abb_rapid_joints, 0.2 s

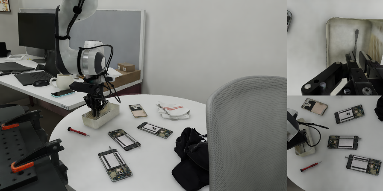R joints 14 55 11 -112 -34 163 27, 484 262 35, -2 -2 -100, -44 90 -1, 15. Camera 110 -545 465, 59 72 -35, 78 -62 4
MoveAbsJ [13.7,55.0,10.8,-112.0,-33.7,162.7,26.9], vmax, fine, tool0;
g_MoveTo 14.7;

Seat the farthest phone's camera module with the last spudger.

MoveAbsJ [14.6,57.4,9.8,-110.1,-33.9,164.7,28.1], vmax, fine, tool0;
g_MoveTo 15.3;
